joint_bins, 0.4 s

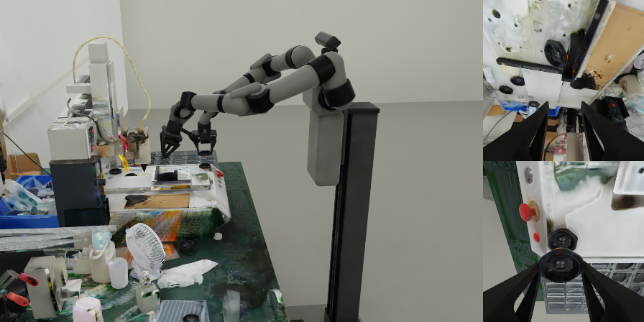R joints -51 64 -63 -104 -9 28 -65, 432 -286 216, 0 -1 -100, 100 1 0, 51. L joints -66 3 -57 -56 -56 -32 -64, 592 -50 299, 38 0 -93, -17 98 -6, 42. Camera 496 1797 933, -10 -93 -34, -99 11 0

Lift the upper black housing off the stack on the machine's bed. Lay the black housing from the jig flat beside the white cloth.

128 128 128 128 128 128 128 116 142 132 124 100 160 231 99 181
